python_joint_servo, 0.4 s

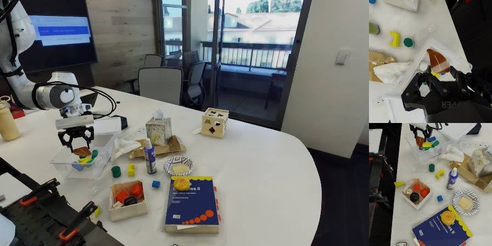R joints 38 31 -5 -134 8 159 -35, 411 253 145, -8 -4 -100, -85 52 5, 63. Camera 9 -546 638, 77 46 -44, 51 -86 -2
arm.servo_j([0.656, 0.535, -0.093, -2.333, 0.146, 2.777, -0.606])
arm.gripper.move(0.063)

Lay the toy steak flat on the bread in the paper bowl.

arm.servo_j([0.412, 0.373, -0.132, -2.309, 0.125, 2.587, -0.915])
arm.gripper.move(0.023)
